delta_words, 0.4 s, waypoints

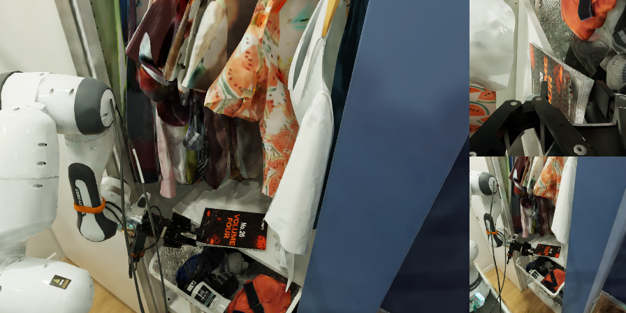R -113 886 683, 95 30 -10, -30 95 3, 52. Camera 900, 0 64 77, 100 0 0

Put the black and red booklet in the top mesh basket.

R right 23 down 5 away 3 cw 2
